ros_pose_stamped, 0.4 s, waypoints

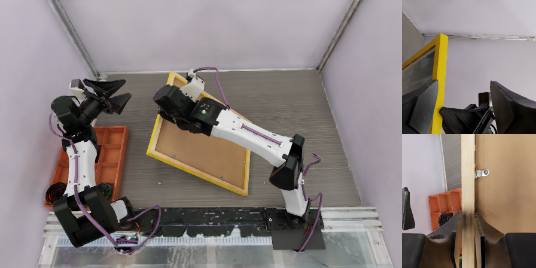R 303 146 301, 79 32 -52, -12 -76 -64, 15. L 352 279 341, 85 -53 0, 1 1 100, 63. Camera -172 15 954, 50 2 -87, -1 -100 -2
right_pose: {position: {x: 0.3035, y: 0.1455, z: 0.3012}, orientation: {x: -0.849, y: 0.203, z: -0.396, w: 0.285}}
right_gripper: {position: 0.0146}
left_pose: {position: {x: 0.3518, y: 0.2794, z: 0.3414}, orientation: {x: 0.616, y: 0.350, z: 0.338, w: 0.619}}
left_gripper: {position: 0.0634}

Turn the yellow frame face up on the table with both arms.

right_pose: {position: {x: 0.3056, y: 0.1345, z: 0.3912}, orientation: {x: -0.774, y: 0.261, z: -0.389, w: 0.427}}
right_gripper: {position: 0.0000}
left_pose: {position: {x: 0.3408, y: 0.2619, z: 0.3511}, orientation: {x: 0.618, y: 0.338, z: 0.320, w: 0.634}}
left_gripper: {position: 0.0626}
